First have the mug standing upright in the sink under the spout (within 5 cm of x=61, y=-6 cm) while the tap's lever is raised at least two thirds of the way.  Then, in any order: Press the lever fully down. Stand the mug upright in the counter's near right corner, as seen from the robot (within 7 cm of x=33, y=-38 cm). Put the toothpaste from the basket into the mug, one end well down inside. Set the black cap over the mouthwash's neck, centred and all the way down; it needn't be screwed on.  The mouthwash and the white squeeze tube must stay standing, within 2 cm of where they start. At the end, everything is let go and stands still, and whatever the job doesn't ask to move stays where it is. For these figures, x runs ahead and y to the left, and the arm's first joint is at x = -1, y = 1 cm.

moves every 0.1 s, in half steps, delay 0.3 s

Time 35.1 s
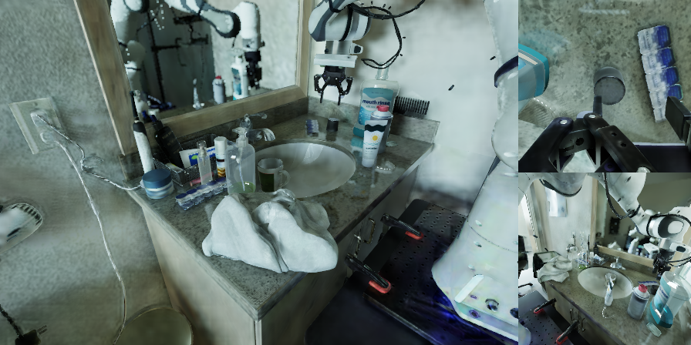C530 R567574504498600502409498541062e580474387

R500482502495508495500
R500482502495508497500
R500482500495508497500
R500484500497508497500
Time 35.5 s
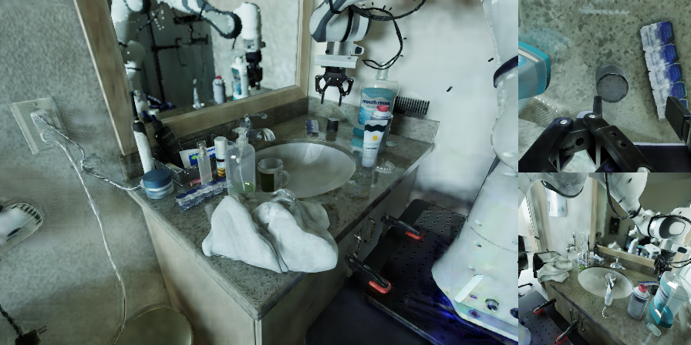C530 R568574504498600502409498542062e581475388

R500490500497506497500
hold
hold
hold
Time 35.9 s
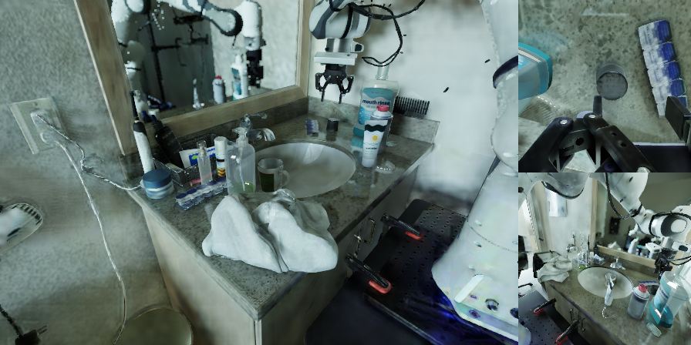C530 R568572505499600500411499545062e580475388

hold
hold
R504498499
hold
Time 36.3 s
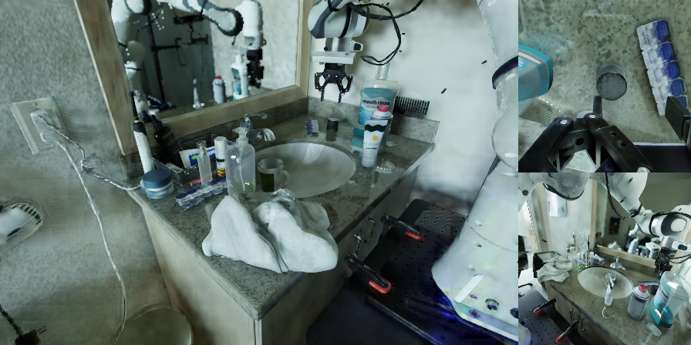C530 R567572505500600499411500546062e580476388

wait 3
R510526498
R518556498
R524578499500502500500
R523588503
R519582504
R509570504
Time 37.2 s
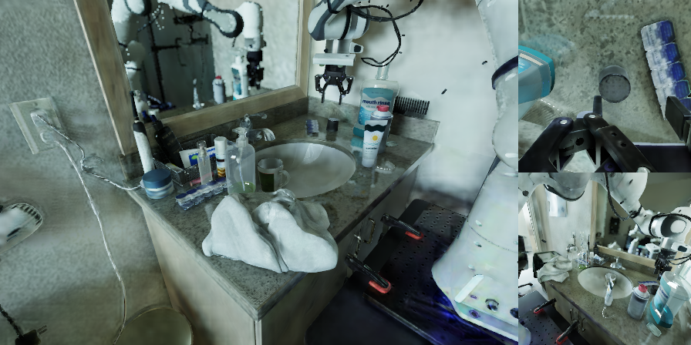C530 R570578504501600498412502547062e579478390

R501552504505498505500
R497542503506498507500
R495534503504498509500
R494532501504498509500
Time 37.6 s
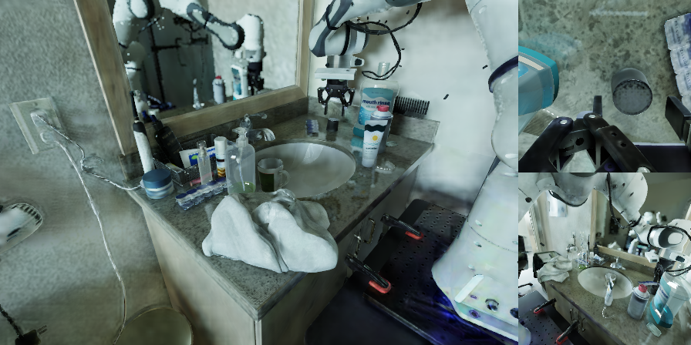C530 R573587504504600498412504547062e578480392

R492530502504498509500
R492530502504498509500
R492530502504498509500
R492530502504498509500
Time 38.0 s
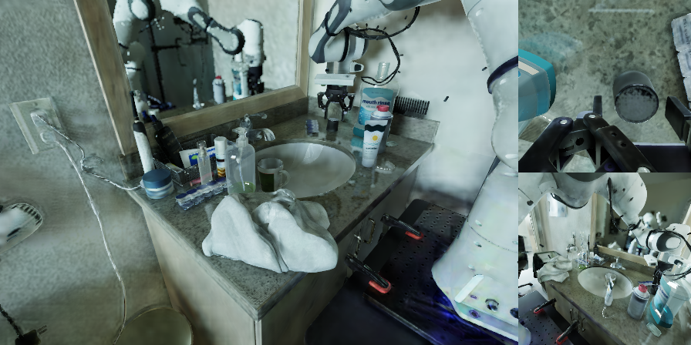C530 R573590504504600498412504548062e578481393

R493524504504498509500
R495518503504498509500
R493512504504496509500
R493510504504496509500
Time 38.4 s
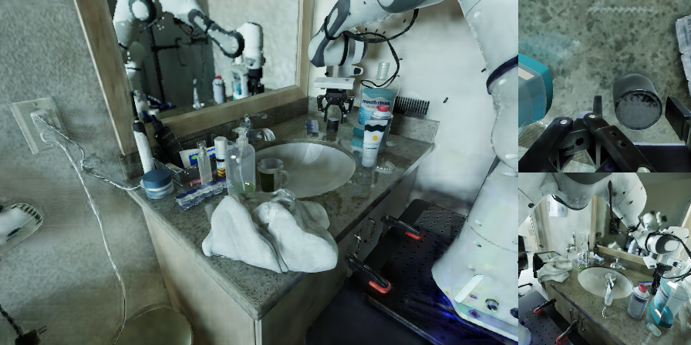C530 R573593504504600498412504548062e578482393

R492510502504496509500
R492510502504496509500
R496508501502498508500
R498504498
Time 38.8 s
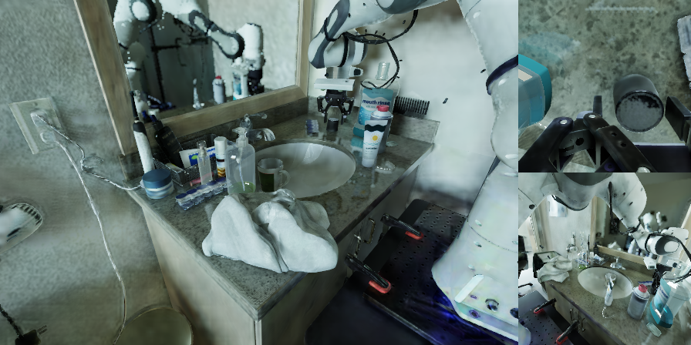C530 R572594504503600499412503548062e578483394

hold
R498498498
R497496497
R497496497
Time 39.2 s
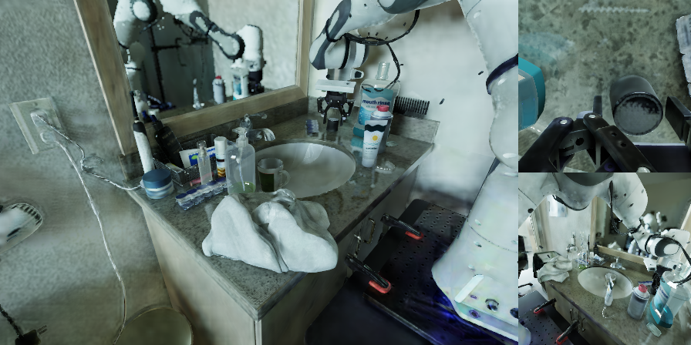C530 R572595505500600500412500547062e579483394

R499496496
R500496498
R502496498
R501496496
R501498496
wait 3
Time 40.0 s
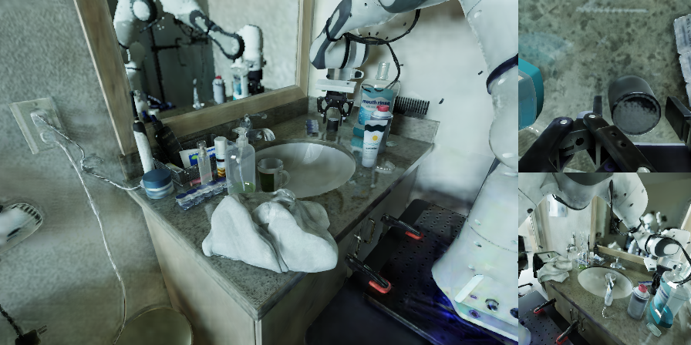C530 R572595504499600500412500547062e579482394

hold
hold
R500500498500500498460
R499500496500500498460
R499500496500500498460
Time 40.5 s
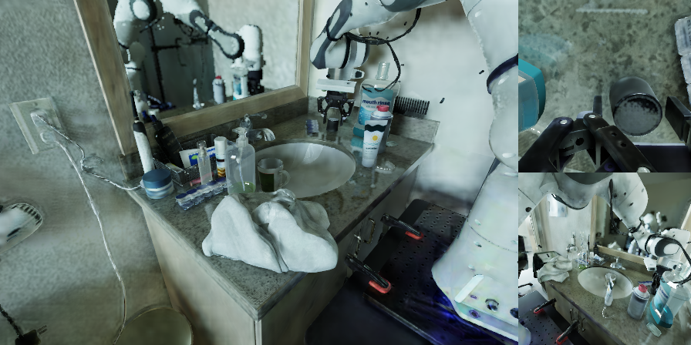C530 R572595504499600500412500547062e579482394

R502500498500500498460
R503500497500500498460
R504500499500500498460
R502458500500500498460
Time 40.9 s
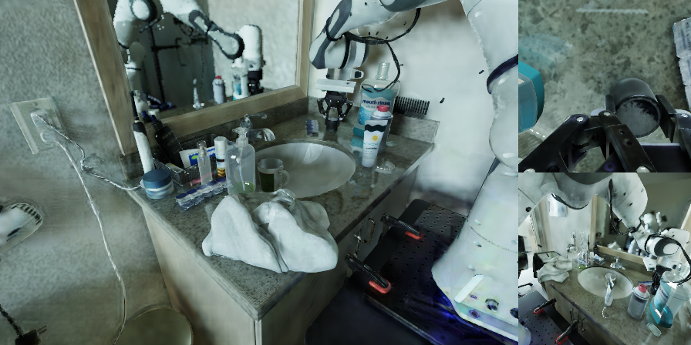C530 R571595504499600499411500546042e579482393

R500416500
R498376500
R498352498
R501342496497492497490
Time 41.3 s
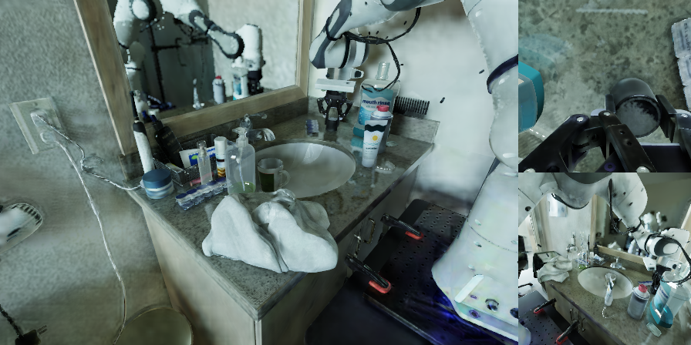C530 R571592504499600500411499546042e579480392

R505344495499484496490
R510356492499470494490
R514366491497456495490
R516376490497448495490
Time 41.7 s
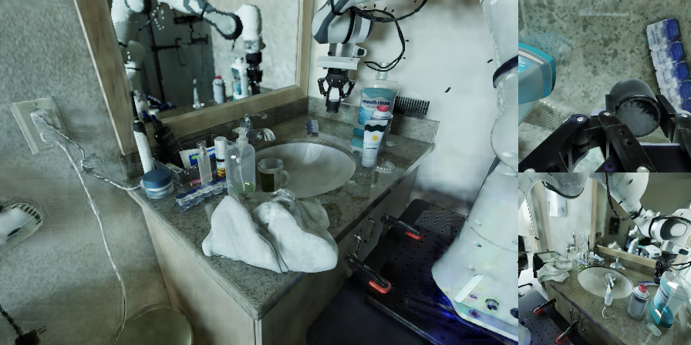C530 R570570504498600501410498543042e582474387

R519380494497446495490
R521382495499444494490
R521382495499444494490
R521382495499444494490
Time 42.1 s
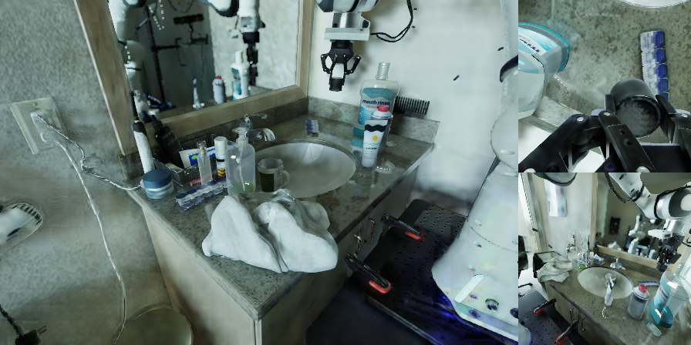C530 R570550501498600501403498522042e585468382

R520382496497444495490
R525394492497444495490
R529404493499442494490
R539424489499442494490
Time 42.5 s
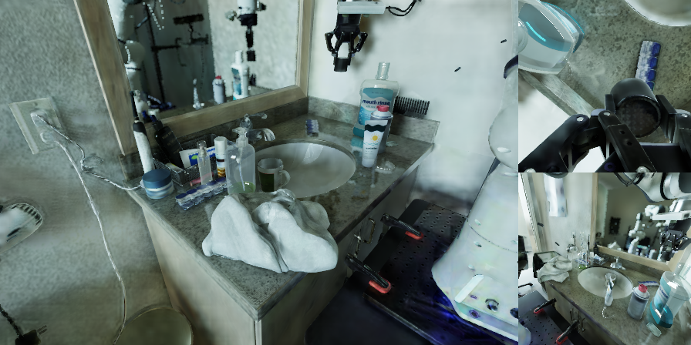C530 R572531499498600501400498492042e588466379

R544436484499444494490
R553452478499444494490
R556462473499444496490
R561472468499444496490
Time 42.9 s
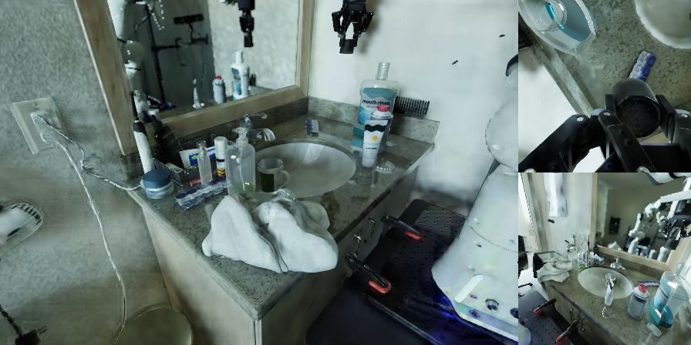C530 R576520497498600501405499467042e590464377

R565482461497442497490
R562490457497446497490
R556492459497452497490
R548494465499460496490
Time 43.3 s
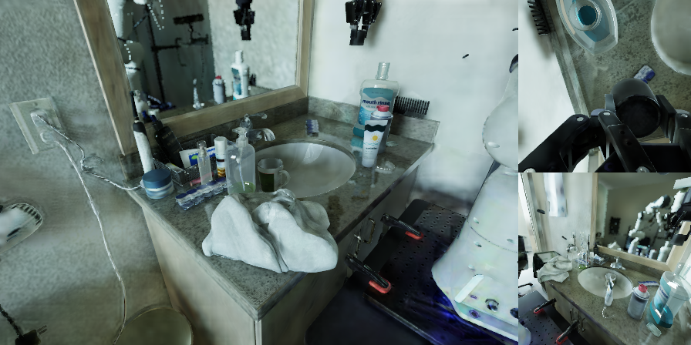C530 R583515493499600501418499443042e593462374

R531496475499472496490
R527496482499476496490
R524498487501478496490
R526498490501480496490
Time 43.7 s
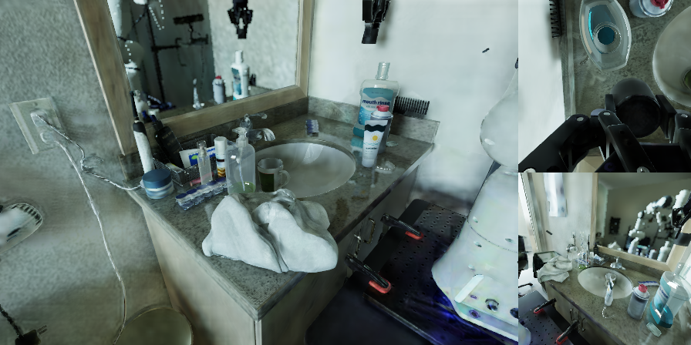C530 R590514488498600500431499427042e596459370

R527498492501480496490
R527496494503482495490
R527494494503482495490
R524494497503484495490
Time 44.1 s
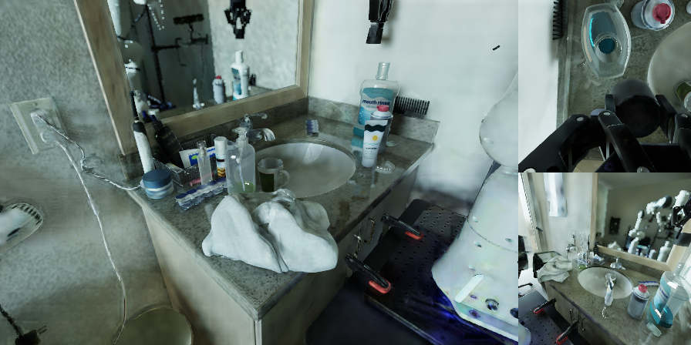C530 R592514486498600499438498421042e597458367

R518496500503488497490
R515496505503492497490
R512498508503496495490
R510498510503496495490
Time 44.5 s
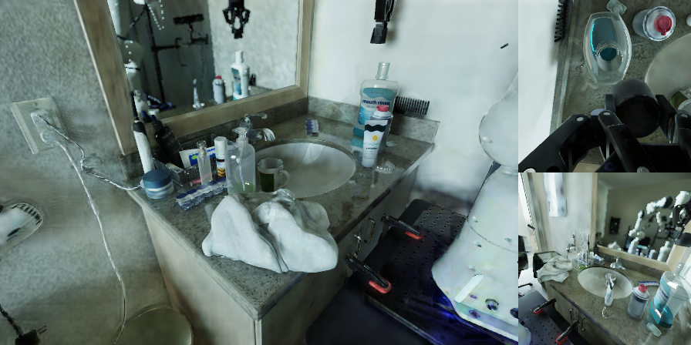C530 R595514484499600498444498417042e598457366

R510498510503496495490
R510496510503498495490
R510496510
R506496509
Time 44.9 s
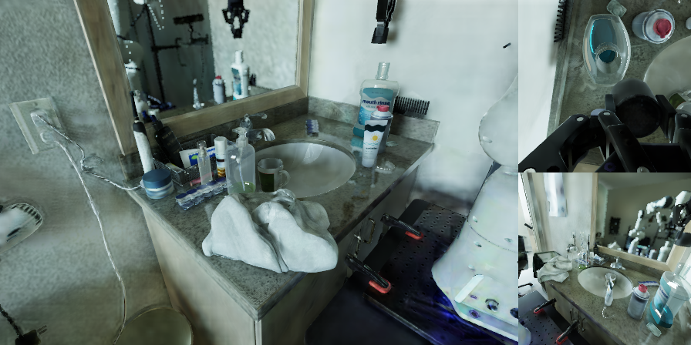C530 R595514483499600498445498416042e598457365

R503498505
R501498504
R501498504
hold
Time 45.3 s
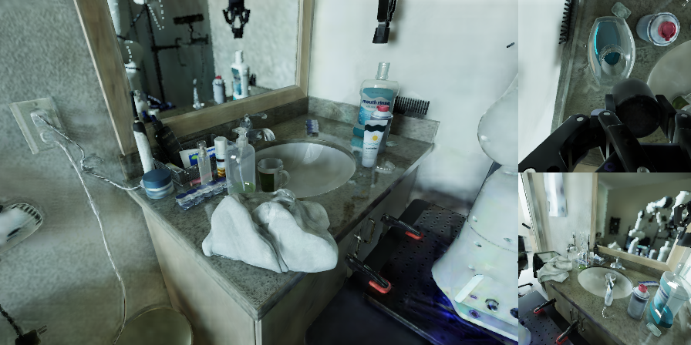C530 R596514484500600499445500416042e598457365

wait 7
R518522498
R536544494
R544562494
R545574490
R530572489
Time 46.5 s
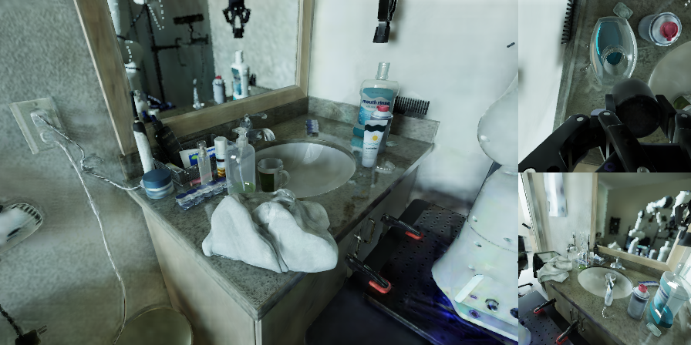C530 R598515485501600500445500416042e599457365

R514564489
R504550489
R499540488
R497532488
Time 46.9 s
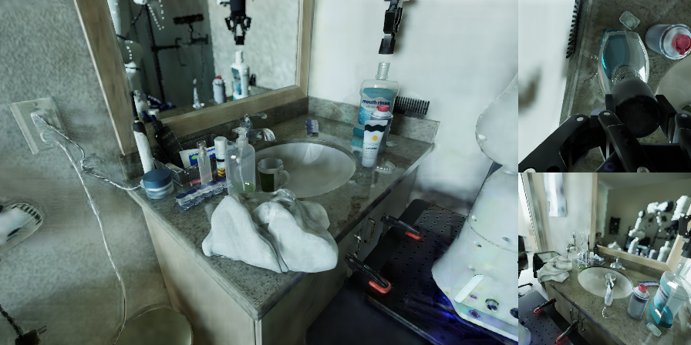C530 R603524485501600499445500416042e600457366

R497530488
R498534490
R498536490
R498530490
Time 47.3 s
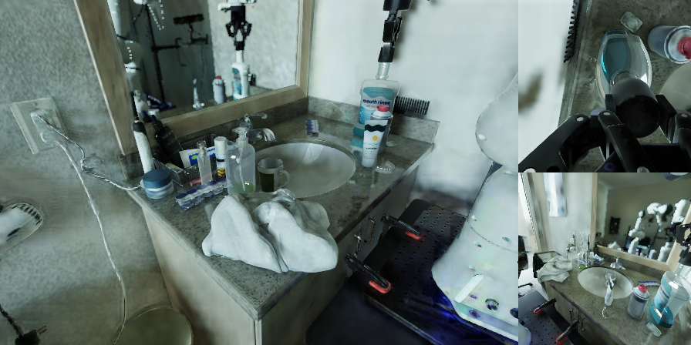C530 R604529485501600499445499416042e600457366

R498528490
R496526491
R496524491
R496524491
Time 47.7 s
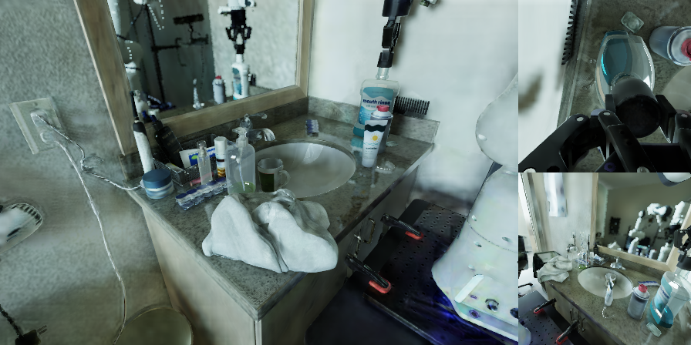C530 R604533485501600499445499416042e600457366

R496524491
R496524491
R496526491
R496520491
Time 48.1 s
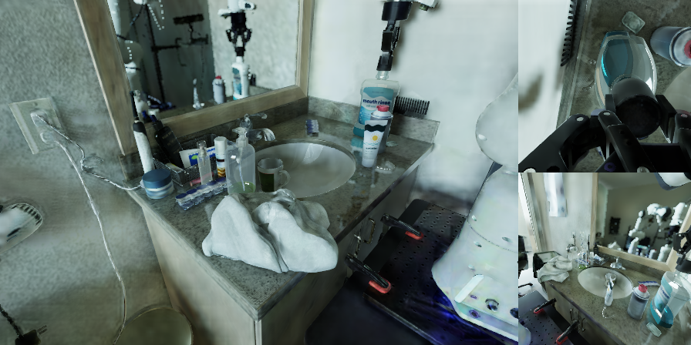C530 R604535484501600499445500416042e600457366

R496516491
R496516491
R496516491
R496516491
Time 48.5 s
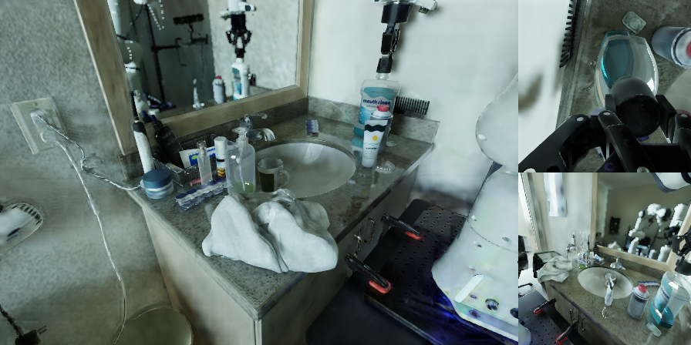C530 R604537484501600499445500416042e600457365

R496516491
R496516491
R496514493
R498514492
R499514494
R499514496
R499514496
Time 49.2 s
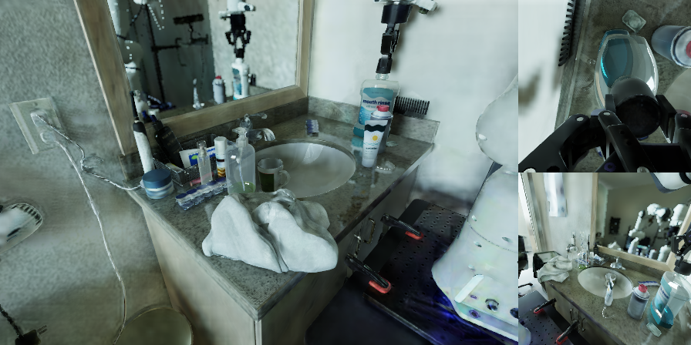C530 R603537484501600500446500416042e600456364

R499514496
R499514496
R499514496
R499514496
R499514496
R499514496
R497514495498516500490
R495514495498532500490
R495514495498562500490
R495514495498584500490
R495514495498598500490
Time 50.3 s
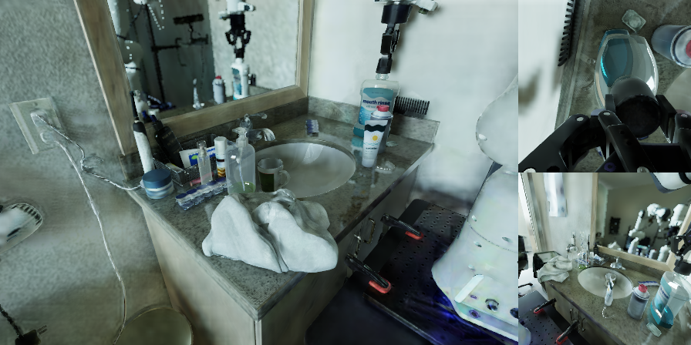C530 R603537484500600500440500420042e600456364

R495514495500604500490
R495514495500608500490
R497514495498610502490
R497512495498610502490
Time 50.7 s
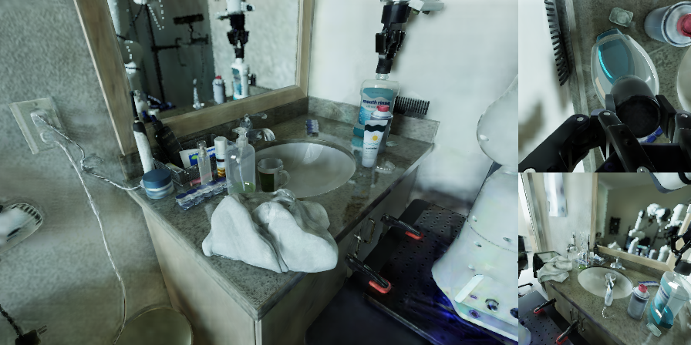C530 R603537484501600500414501448042e600456364

R497508495498610502490
R497504495498610502490
R497502495498610502490
R497502495498610502490
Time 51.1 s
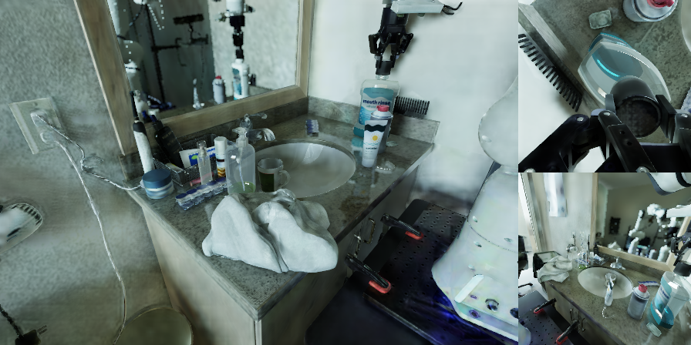C530 R603538484501600500400501505042e599456364

R497502495498610502490
R497502495498580502490
R497502495498550502490
R499502494498526502490
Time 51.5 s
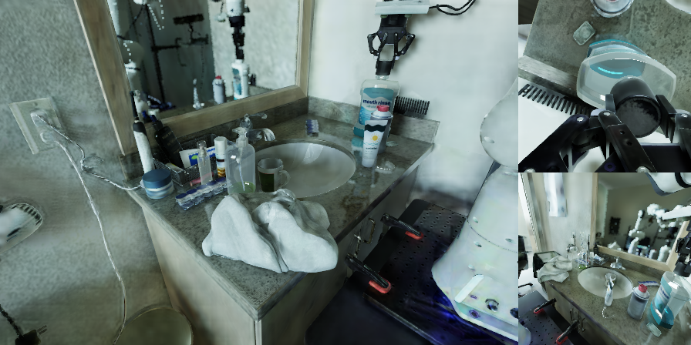C530 R603538484501600500413500549042e599456364

R499502494498516502490
R499502494498512502490
R499502494498510502490
R497502495498508502490
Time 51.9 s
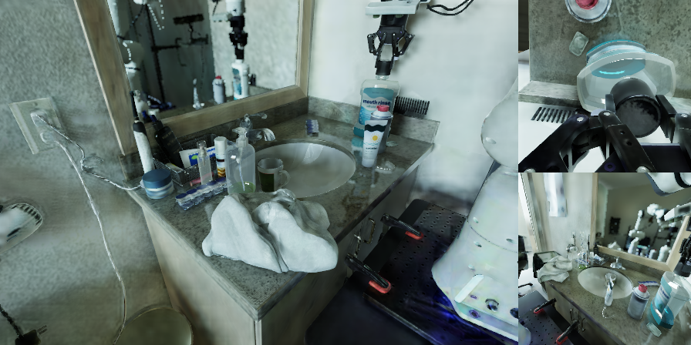C530 R603538484501600501423500563042e599456364

R497502495
R495502495
R495502495
R495502495
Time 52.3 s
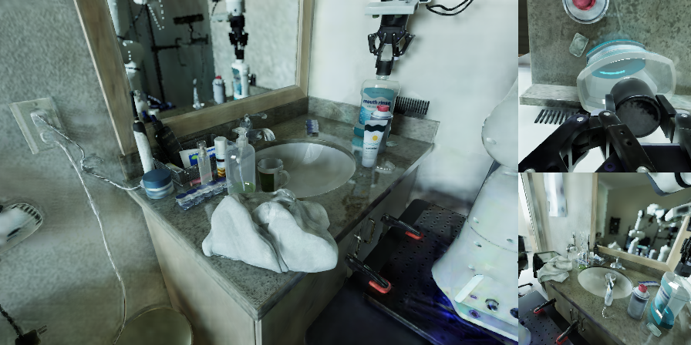C530 R604538484501600501425500567042e599456364

R497502497
R497502497
R497502497
R497502497498498500520
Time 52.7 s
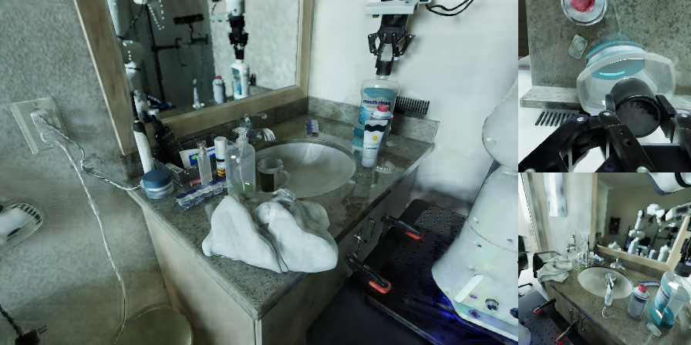C530 R603538484500600501426500567042e599456363

R497502497498498500520
R497502497498498500520
R498496500500498500513
R500486508
R502482510
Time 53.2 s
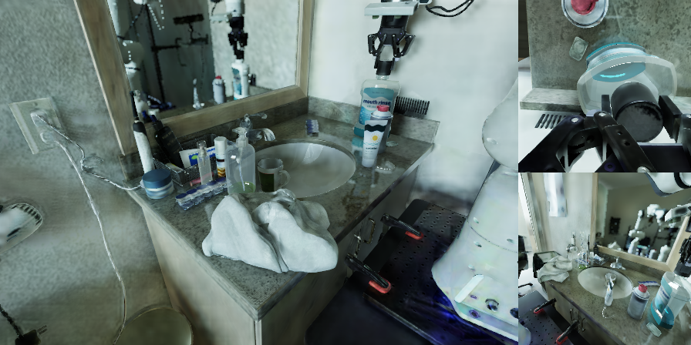C530 R603540482500600499426500567059e599456363

R502482510
R502486510
R501490506
R503496503
